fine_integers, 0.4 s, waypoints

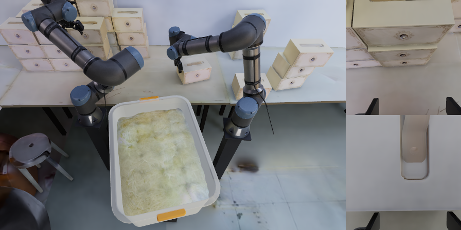R 437 -67 92, 5 -12 -99, -92 -39 0, 87. L 316 562 401, 41 2 -91, 6 -100 0, 88. Camera -777 -98 1057, 63 3 -78, 8 -100 2
43719,-6701,9240,25491,-16957,1638,8731,31599,56166,40149,-30588,-975,-6659,8758

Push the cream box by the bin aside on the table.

45201,-9590,8271,25346,-17050,1704,8755,28251,57418,39012,-30696,-1362,-6055,8760
